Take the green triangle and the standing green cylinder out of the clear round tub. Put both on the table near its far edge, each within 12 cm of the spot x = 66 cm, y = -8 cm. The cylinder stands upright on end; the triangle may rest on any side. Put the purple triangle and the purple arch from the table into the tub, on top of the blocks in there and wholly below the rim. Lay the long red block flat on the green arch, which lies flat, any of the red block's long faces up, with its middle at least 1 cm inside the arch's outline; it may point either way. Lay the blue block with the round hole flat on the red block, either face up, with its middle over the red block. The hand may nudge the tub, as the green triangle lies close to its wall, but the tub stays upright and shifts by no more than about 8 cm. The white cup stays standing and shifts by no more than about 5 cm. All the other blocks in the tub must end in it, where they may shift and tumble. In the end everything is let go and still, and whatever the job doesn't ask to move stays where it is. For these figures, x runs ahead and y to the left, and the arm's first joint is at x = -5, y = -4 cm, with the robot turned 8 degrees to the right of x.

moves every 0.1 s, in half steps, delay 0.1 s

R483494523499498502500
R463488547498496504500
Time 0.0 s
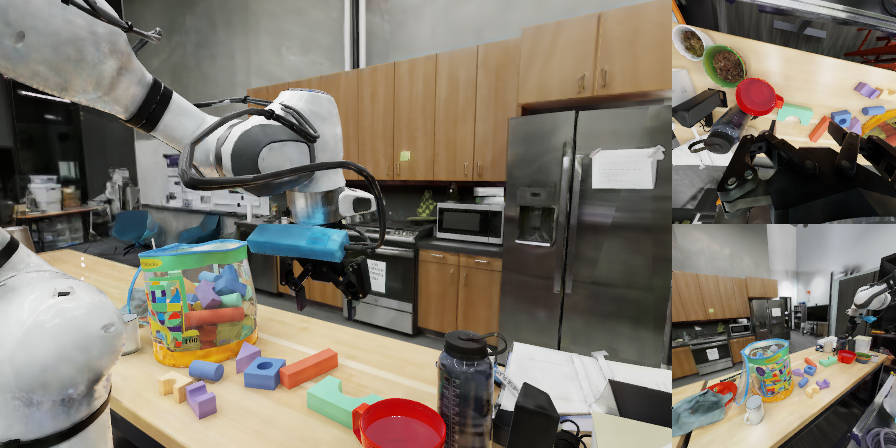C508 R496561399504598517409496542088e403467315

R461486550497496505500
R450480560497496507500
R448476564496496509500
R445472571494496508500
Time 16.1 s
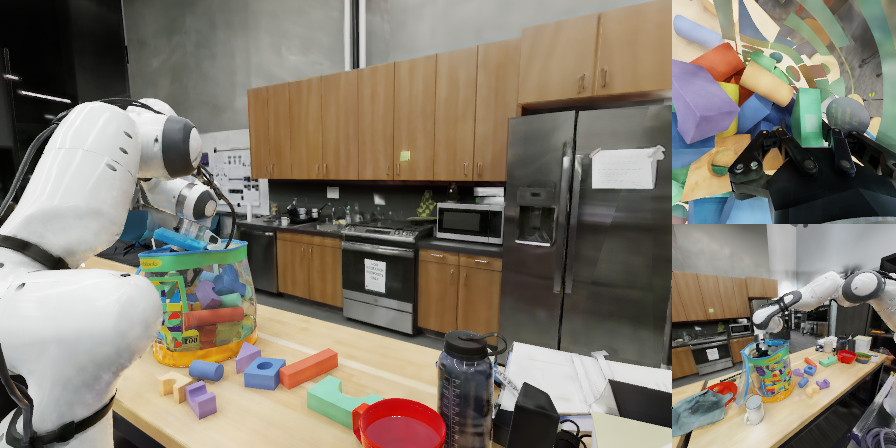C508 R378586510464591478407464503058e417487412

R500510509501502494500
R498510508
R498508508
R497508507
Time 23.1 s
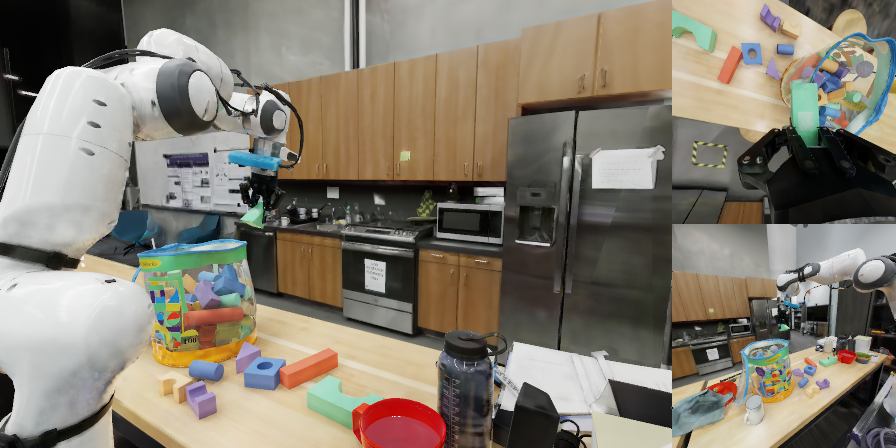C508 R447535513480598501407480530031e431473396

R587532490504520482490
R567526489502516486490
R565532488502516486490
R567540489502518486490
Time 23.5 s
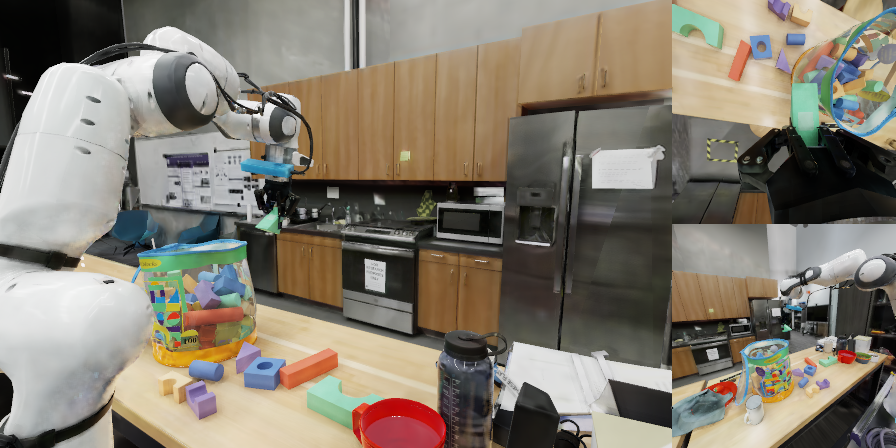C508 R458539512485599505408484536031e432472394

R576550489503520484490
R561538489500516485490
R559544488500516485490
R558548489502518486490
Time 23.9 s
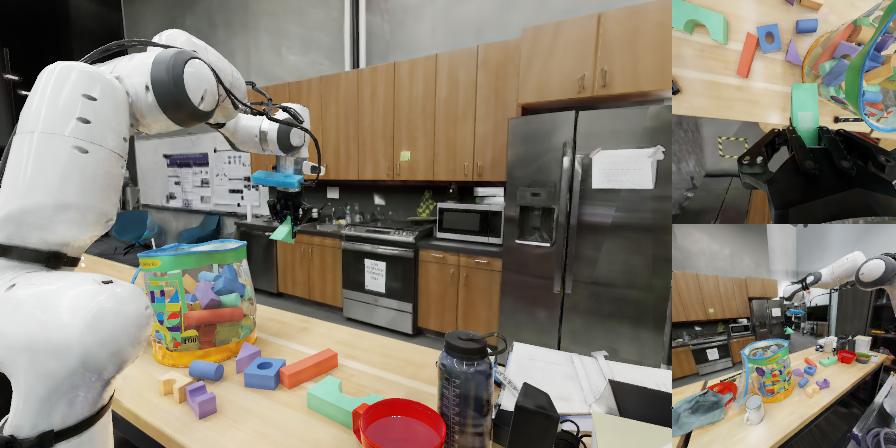C508 R467546511490599509411487543031e433472392

R564558490503520484490
R552544489501516487490
R553548490501516487490
R557550491502516486490
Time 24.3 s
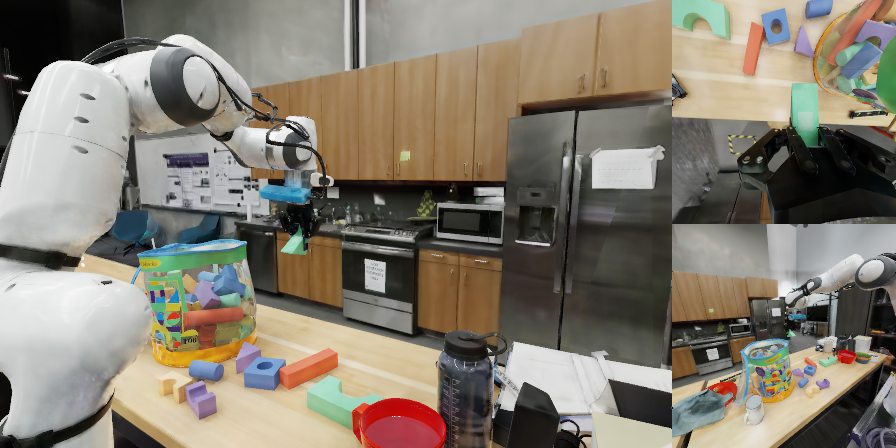C508 R475555510495599512413490549031e434472392

R565558493503518484490
R552548493501514487490
R554552497501516487490
R560556499502516486490
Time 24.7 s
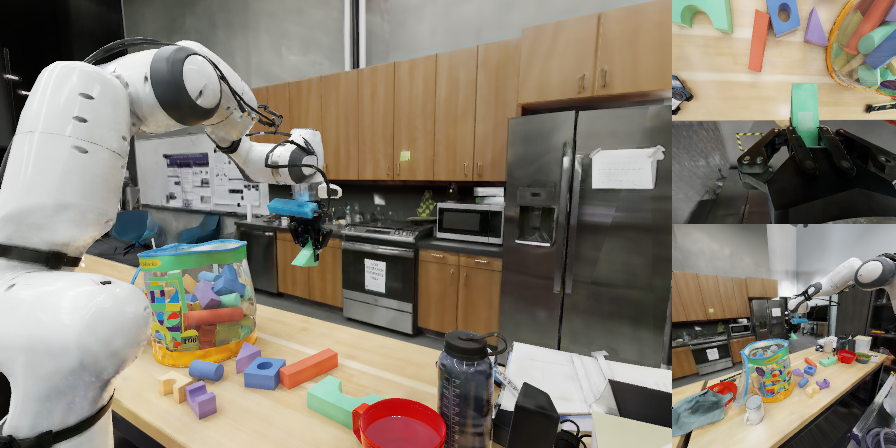C508 R483563508500599515417492555031e435472392

R570564502503518484490
R556552504501514487490
R558556503501516487490
R562558505502516486490
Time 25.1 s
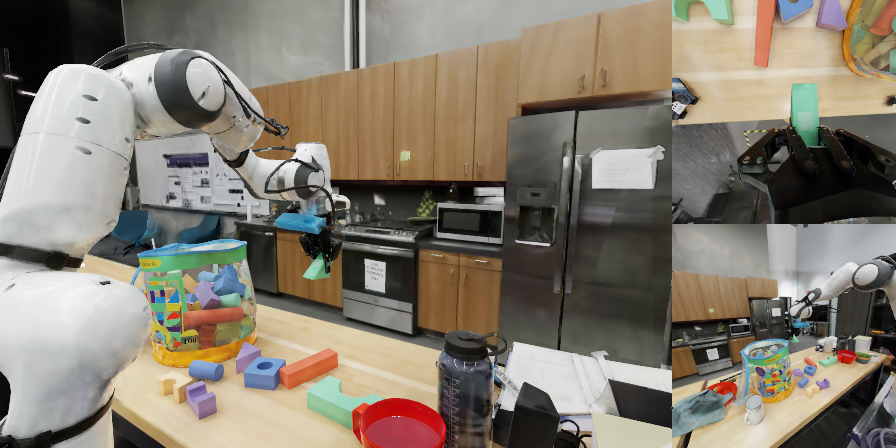C508 R492572507505598517421494561031e436473394

R569566504503518484490
R555552506501514487490
R557558507501514487490
R560560508502514486490
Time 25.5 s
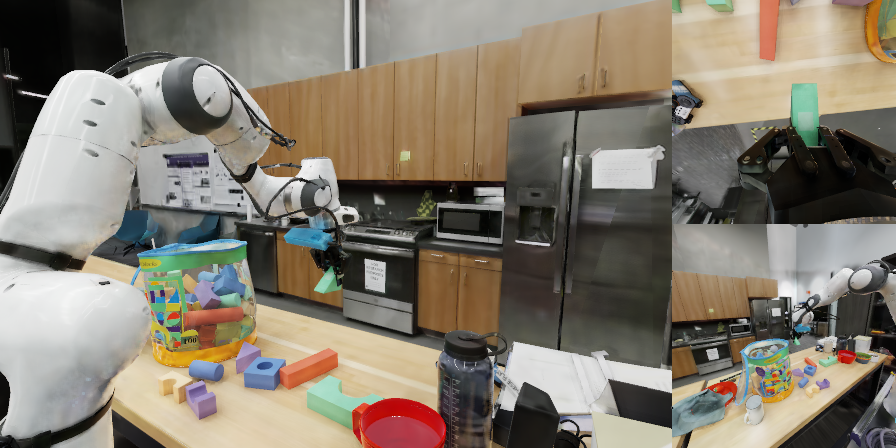C508 R500580506511598519425495566031e438476396

R567568507502516486490
R554556507501512487490
R549564509501512489490
R546570510501512489490
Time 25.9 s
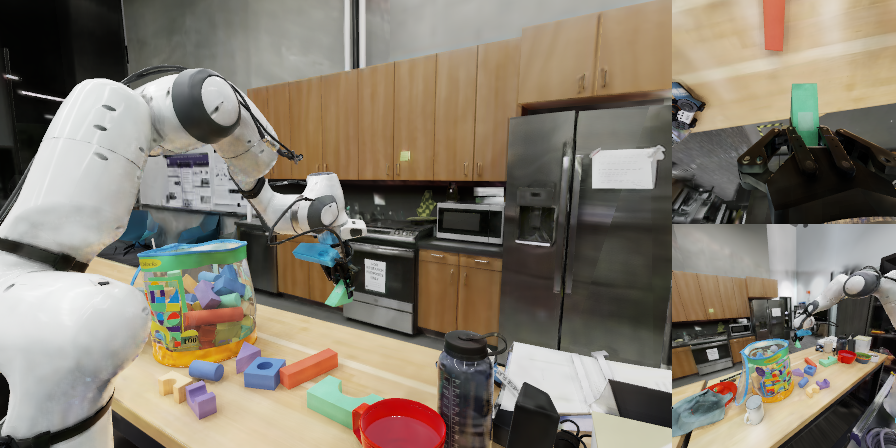C508 R507588505516597520429496571031e440479399

R536558512501508489490
R533568511500508491490
R530574512500506491490
R523558513499504493490
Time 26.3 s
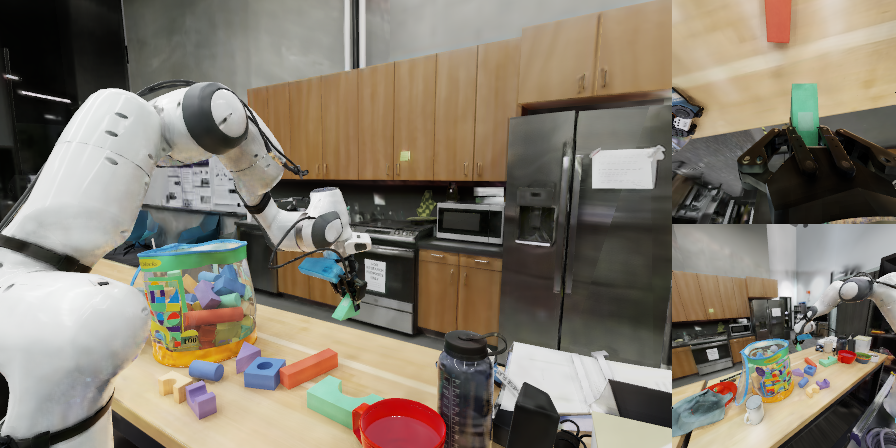C508 R511599504519596521433497574031e442483404

R520560514499504493490
R515556516498502495490
R512554517
R511542518
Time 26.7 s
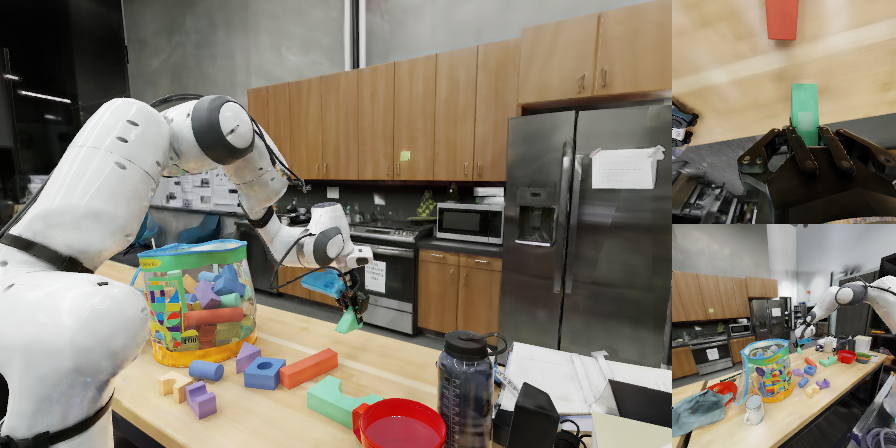C508 R512606503520596520433498575031e443487406

R510536520
R509532524
R509528524
R508528526
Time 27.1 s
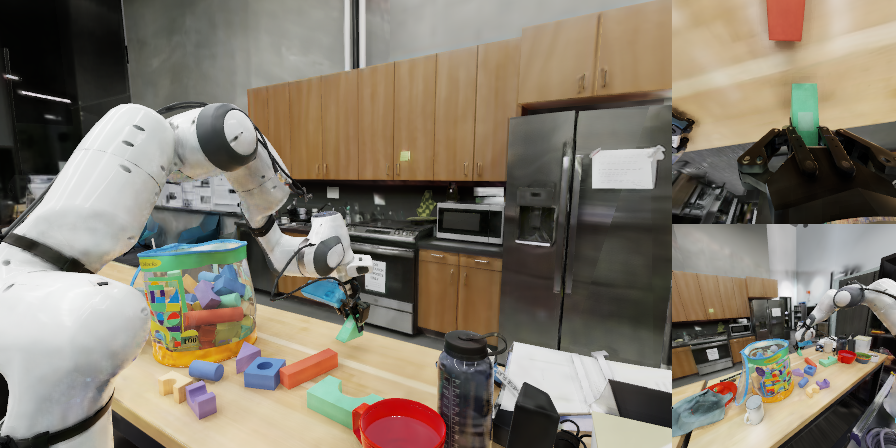C508 R513612502521596520433499574031e444490408

R508526526
R507526528
R507526528
R507524528
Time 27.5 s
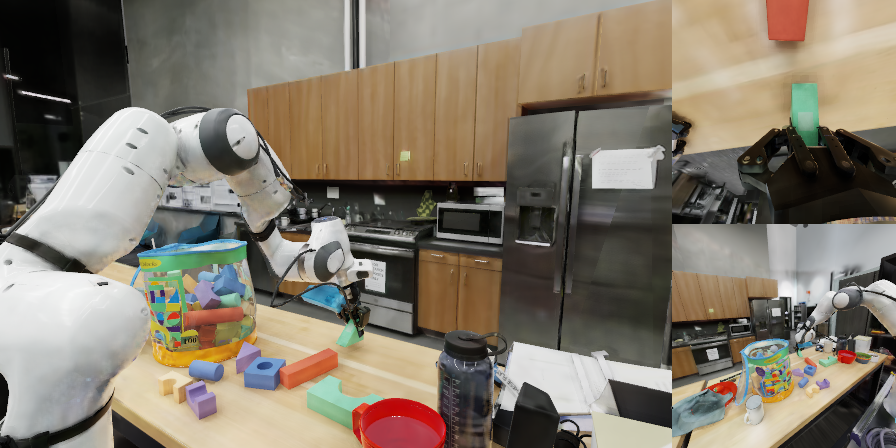C508 R513615502521596520433500574031e444491409

R507518528
R505512527
R505508527
R505506527
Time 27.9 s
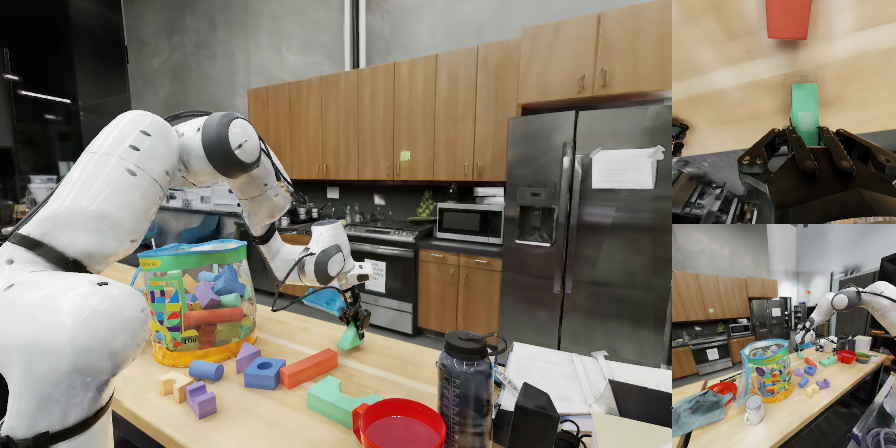C508 R513616503522596520433500575031e445493411

R504506524
R504506515
R504504506
hold
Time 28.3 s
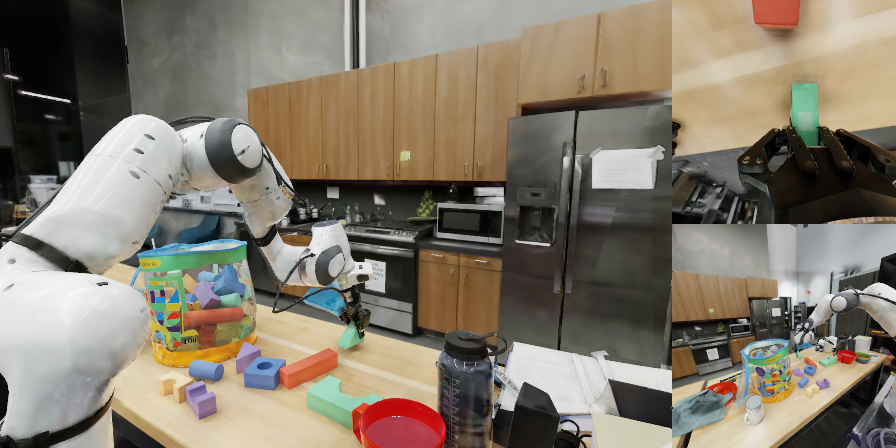C508 R514617506522595521434499575031e445494412

R500498496
R498496495
R496496494
R495496496
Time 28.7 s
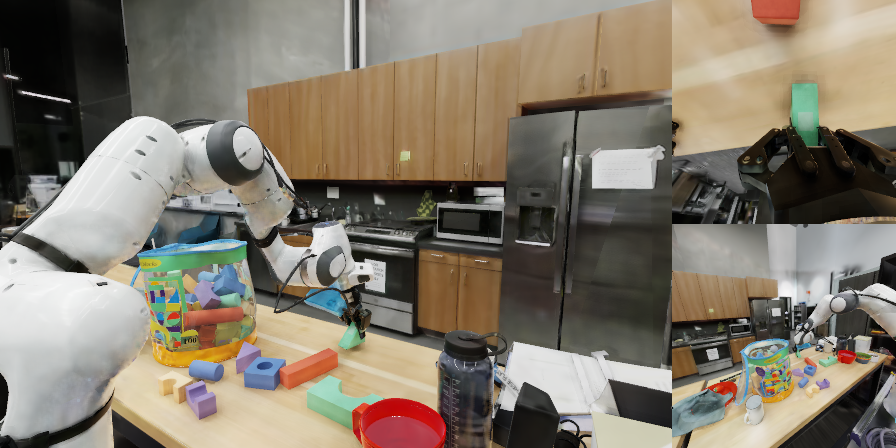C508 R514618506522595520434500575031e445495412

R495496496
R497496496
R497496496
R497496496
R497496496
R497496496
R497498496
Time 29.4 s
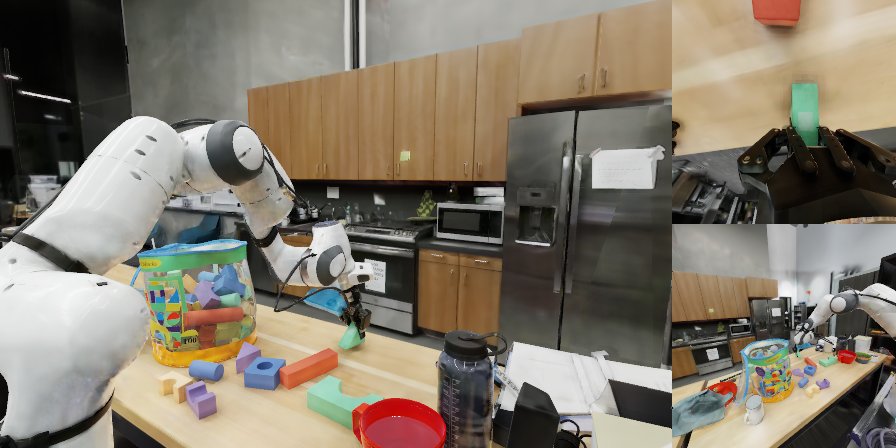C508 R514617506522595520434500575031e445495412

R497498496
R497500496
R497500496
R497502496
hold
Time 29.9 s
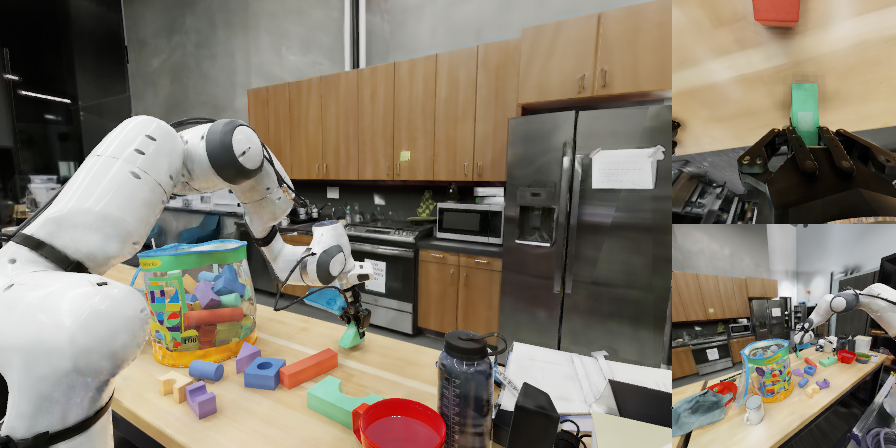C508 R514617506522595520434500575031e445495412

hold
hold
hold
hold
R502500501501500498528
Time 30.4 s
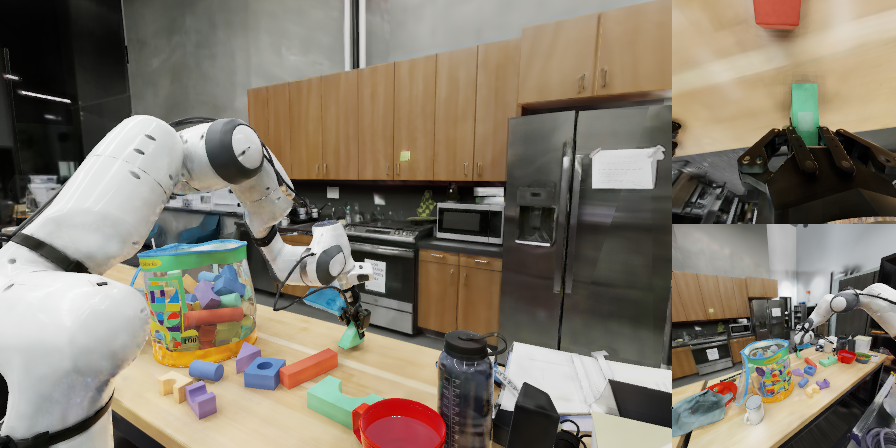C508 R514617506522596520434500575031e445494412

R502500501501500498528
R502500501501500498528
R501500503501500498521
R501498503501500498512
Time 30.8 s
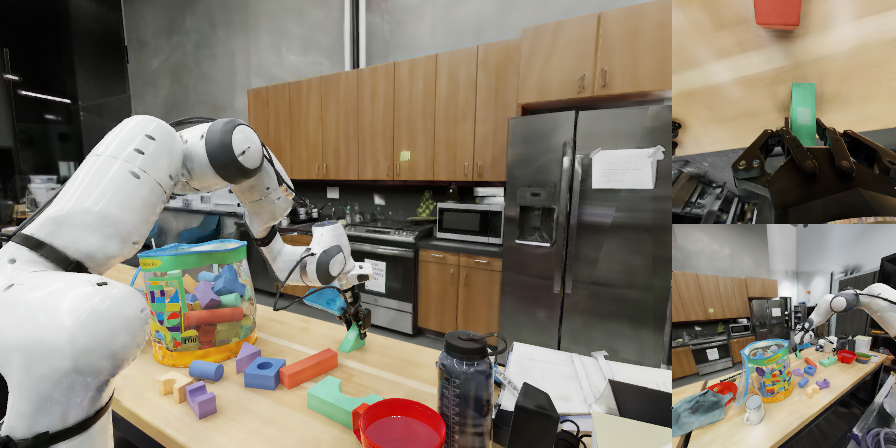C508 R514617506522596520433500575057e445494412

hold
hold
hold
hold
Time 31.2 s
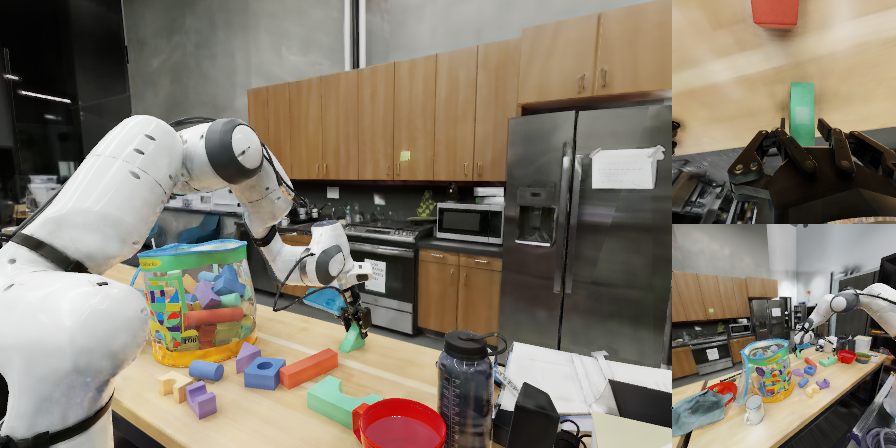C508 R513617506522595520433500575060e445494412

R504500497
hold
hold
hold
hold
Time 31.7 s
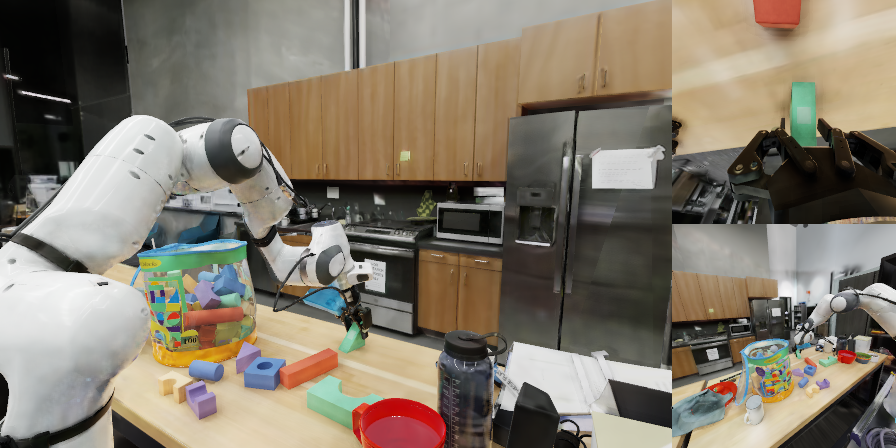C508 R514617506523595520433500575060e445494411

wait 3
R500472500
R500442500
R497408496
R492386489
R469404461494502508500
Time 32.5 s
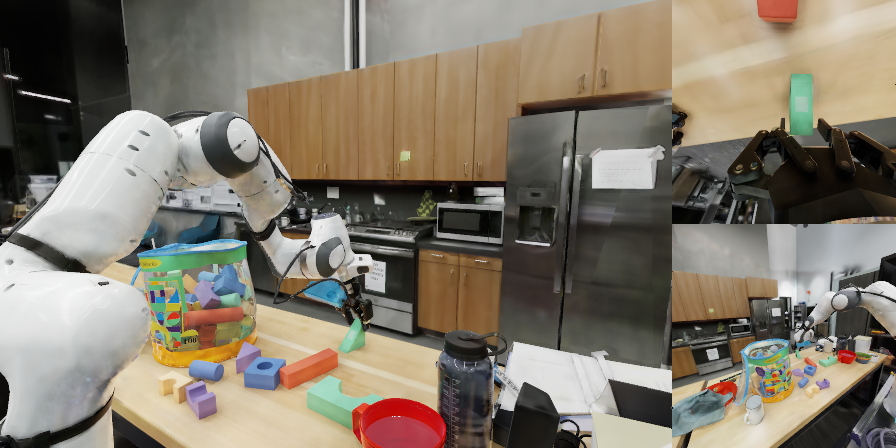C508 R515610507524595521433500575060e444491409

R450434437490502513500
R442464426487500514500
R436490419487500514506
R433502416487500514506
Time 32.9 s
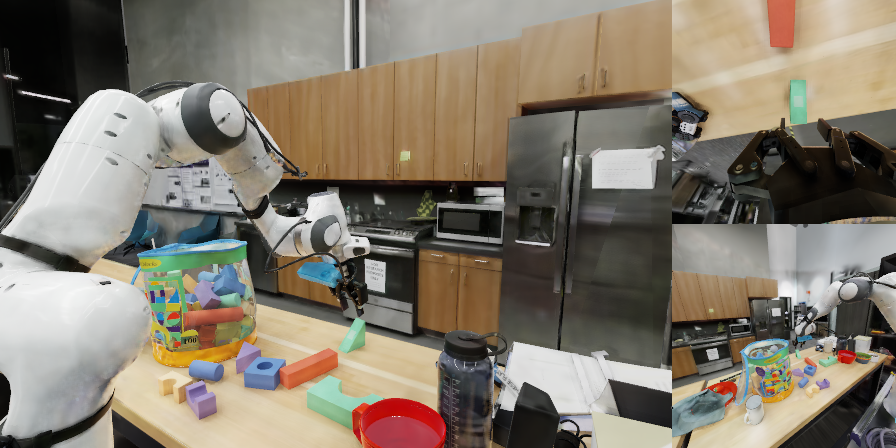C508 R510599501520596518434499575061e441482403

R432508413486500516500
R431508412486500516500
R428506413486498516500
R427504415486498516500
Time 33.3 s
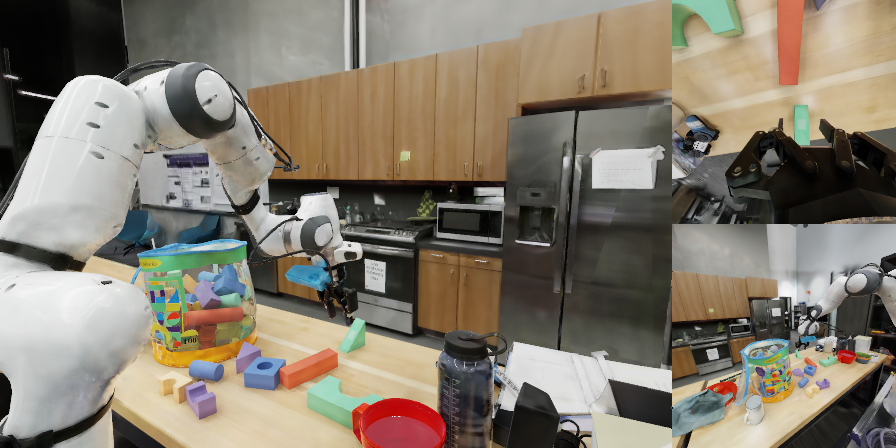C508 R500601487514598511434500576066e438476396

R426502417488498516500
R432500424489498515500
R438498434491498514500
R447496444491498514500
